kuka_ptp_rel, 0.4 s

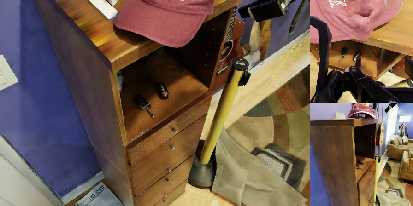R joints -21 -20 -3 -88 28 104 135, 523 -119 420, 68 19 -71, 34 -94 7, 67. Camera 220 293 764, 48 -30 -83, -53 -85 1

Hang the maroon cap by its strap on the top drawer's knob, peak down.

PTP_REL {A1 0.69, A2 6.90, A3 2.76, A4 11.03, A5 2.00, A6 2.62, A7 8.93}
GRIP(66.1)
